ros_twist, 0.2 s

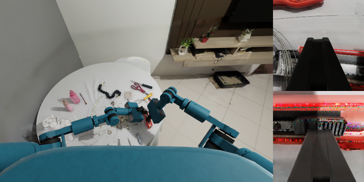R 450 -82 29, -10 37 -93, -97 -26 0, 0. L 507 -67 28, 31 -77 -56, -93 -37 -1, 0. Base. Head 0 50. Camera 60 1 803, 64 0 -76, 1 -100 1

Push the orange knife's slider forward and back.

right_twist: {linear: {x: 0.018, y: 0.002, z: 0.000}, angular: {x: 0.00, y: 0.00, z: 0.00}}
right_gripper: {position: 0.000}
left_twist: {linear: {x: -0.001, y: 0.004, z: -0.009}, angular: {x: 0.07, y: 0.07, z: -0.03}}
left_gripper: {position: 0.000}
cmd_vel: {linear: {x: 0.000, y: 0.000}, angular: {z: 0.00}}
head: {pan: 0.00, tilt: 0.00}
